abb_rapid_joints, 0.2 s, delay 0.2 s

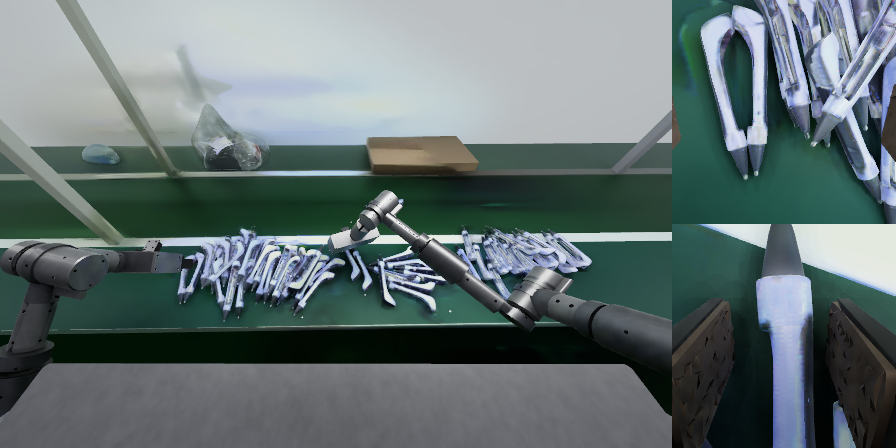R joints 141 -101 -113 -68 19 79 27, 594 -33 25, 40 16 -90, 36 -93 -1, 34. L joints 94 112 -85 -135 8 95 -11, 430 442 171, 53 2 -85, 0 -100 -2, 78. Torso joints 199. Base. Camera 84 1 695, 69 0 -73, 0 -100 0
T_ROB_R: MoveAbsJ [140.6,-101.5,-112.6,-68.4,19.4,78.6,27.0], vmax, fine, tool0;
T_ROB_R: g_MoveTo 34.0;
T_ROB_L: MoveAbsJ [94.3,112.4,-85.2,-135.4,7.9,95.2,-11.5], vmax, fine, tool0;
T_ROB_L: g_MoveTo 78.0;
Set_torso [199.0];
Set_base [0.0,0.0,0.0];

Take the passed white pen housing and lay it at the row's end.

T_ROB_R: MoveAbsJ [139.1,-101.1,-112.9,-71.4,19.1,79.9,27.6], vmax, fine, tool0;
T_ROB_R: g_MoveTo 23.1;
Set_base [0.0,-0.1,0.0];
